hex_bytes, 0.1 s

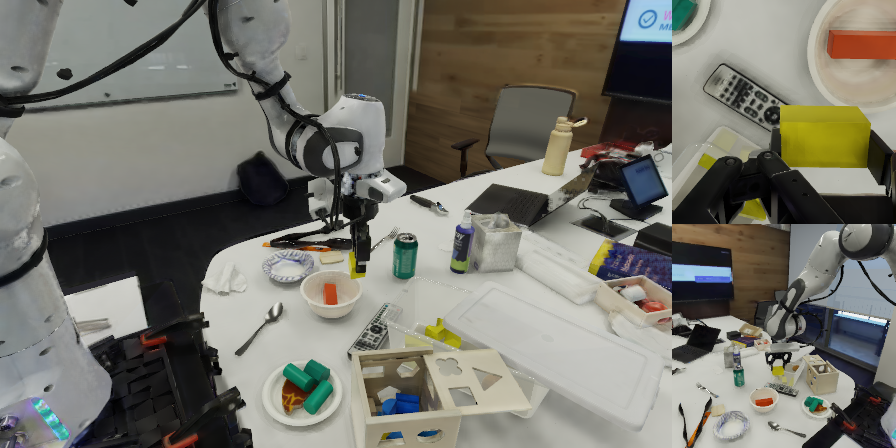R 49 466 740, 1 100 3, -7 -2 100, 60. Camera 651, 0 45 89, 100 0 0

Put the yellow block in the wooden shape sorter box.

7B26927D18028017F6C72
